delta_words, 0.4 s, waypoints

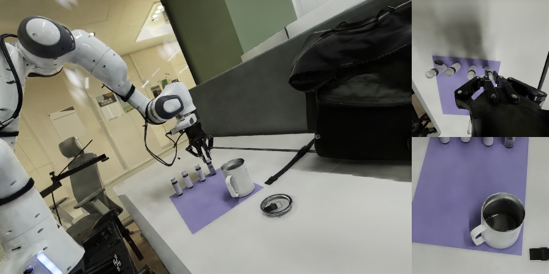R -111 274 874, 0 100 0, 89 0 45, 21. Camera 352, -9 20 98, 92 39 0

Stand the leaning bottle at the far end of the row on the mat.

R left 1 up 21 near 2 tipaway 0 open 14
